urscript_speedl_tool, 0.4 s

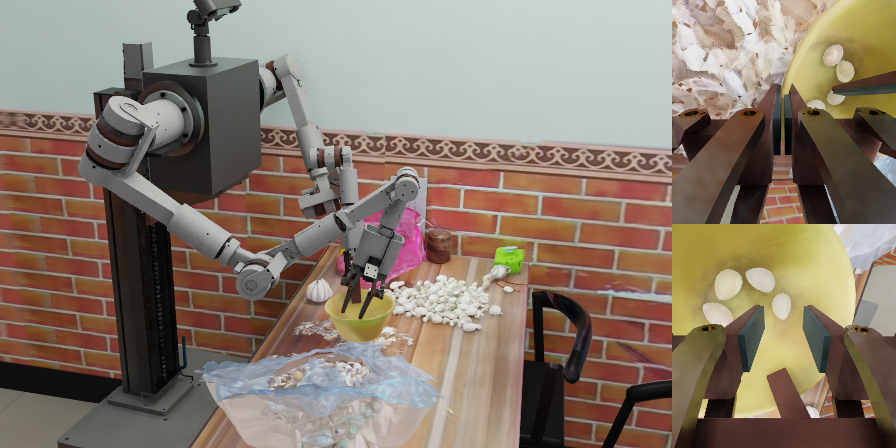R 38 767 1562, -33 94 3, -94 -34 8, 32. L 44 769 1630, 6 93 -36, 17 -36 -92, 2. Camera 904, 0 34 94, 100 0 0

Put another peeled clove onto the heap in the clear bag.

speedl(in_tool([-0.005, -0.001, 0.024, 0.00, 0.00, 0.00]), a=5) # right
rq_move(149) # right
speedl(in_tool([0.000, 0.000, 0.000, 0.00, 0.00, 0.00]), a=5) # left
rq_move(255) # left
